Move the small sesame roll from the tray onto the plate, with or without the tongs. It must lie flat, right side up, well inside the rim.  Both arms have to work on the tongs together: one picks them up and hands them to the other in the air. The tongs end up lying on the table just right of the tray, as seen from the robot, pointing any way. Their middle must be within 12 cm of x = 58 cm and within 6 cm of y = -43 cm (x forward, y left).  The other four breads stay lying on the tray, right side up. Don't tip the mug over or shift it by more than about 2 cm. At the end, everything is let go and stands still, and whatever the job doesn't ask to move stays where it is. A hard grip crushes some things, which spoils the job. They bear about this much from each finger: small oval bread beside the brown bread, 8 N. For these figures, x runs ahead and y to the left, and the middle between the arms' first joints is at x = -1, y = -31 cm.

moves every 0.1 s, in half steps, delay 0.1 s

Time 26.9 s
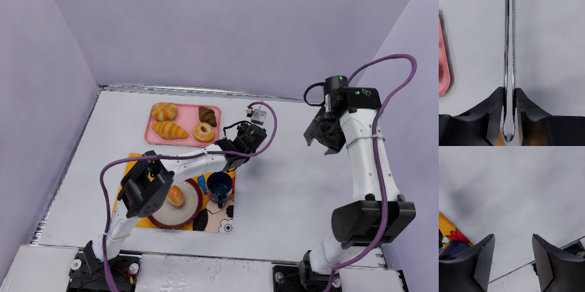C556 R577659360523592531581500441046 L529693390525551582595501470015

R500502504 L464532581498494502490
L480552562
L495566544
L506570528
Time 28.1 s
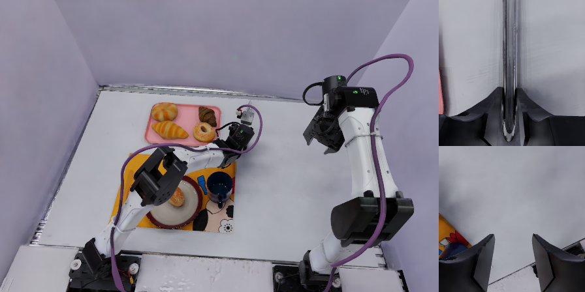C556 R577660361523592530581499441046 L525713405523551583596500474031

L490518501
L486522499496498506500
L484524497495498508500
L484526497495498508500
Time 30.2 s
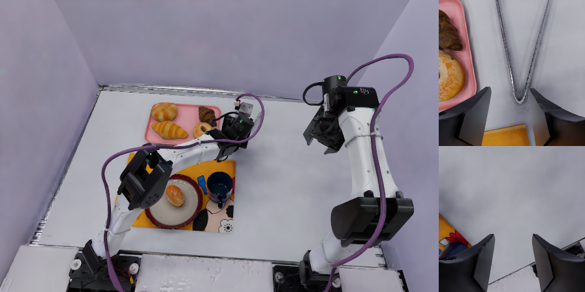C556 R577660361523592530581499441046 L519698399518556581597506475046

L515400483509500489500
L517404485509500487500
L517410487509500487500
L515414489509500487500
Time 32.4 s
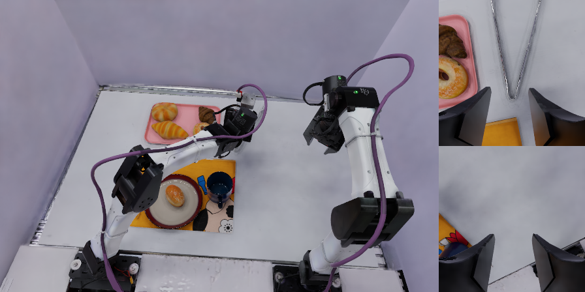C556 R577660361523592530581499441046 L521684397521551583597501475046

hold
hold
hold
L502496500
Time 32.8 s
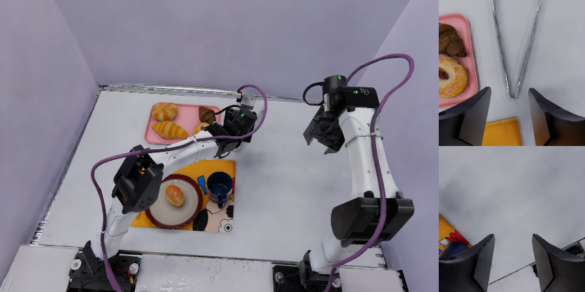C556 R577660361523592530581499441046 L521685397521552583597502475046

L502496500
L502496500
L500496500
hold
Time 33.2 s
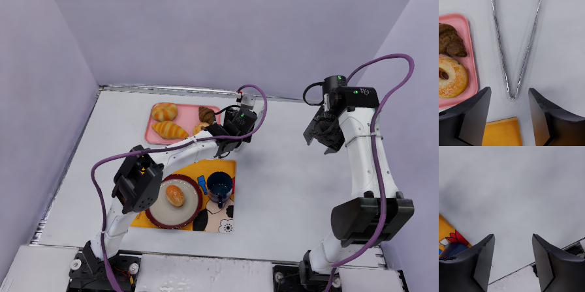C556 R577660361523592530581499441046 L521685397521552583597502475046

hold
L502496500
L502496500
L502496500
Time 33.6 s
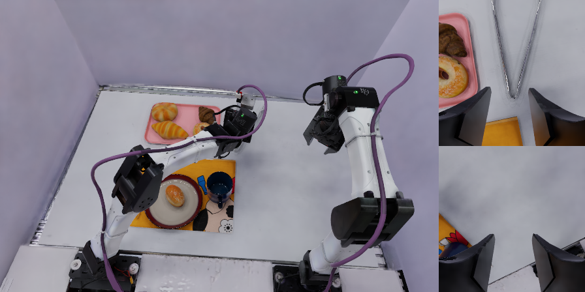C556 R577660361523592530581499441046 L521685397521552583597502475046

L502494502
L500496502
L500496502
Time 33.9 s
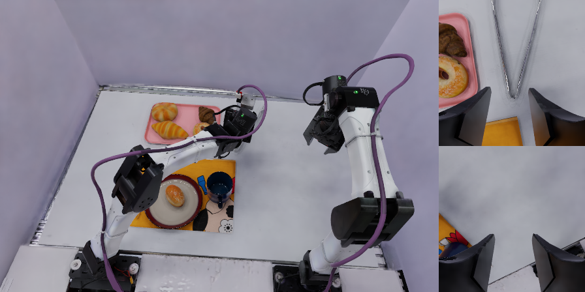C556 R577660361523592530581499441046 L521685397521552583597502475046

L502496500
L502496500
L502496500
done
